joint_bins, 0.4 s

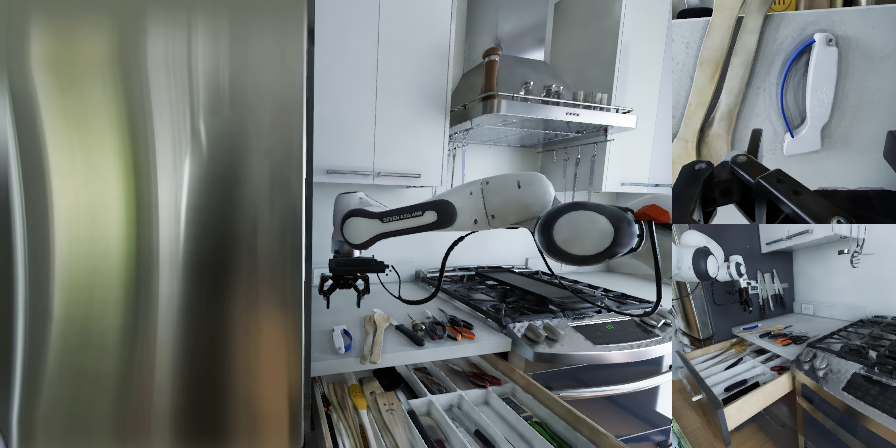R joints 31 48 9 -54 -12 107 48, 654 452 112, 9 -1 -100, 16 99 1, 88. Camera -83 714 437, 95 -30 -9, -30 -95 2

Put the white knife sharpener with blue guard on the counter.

done
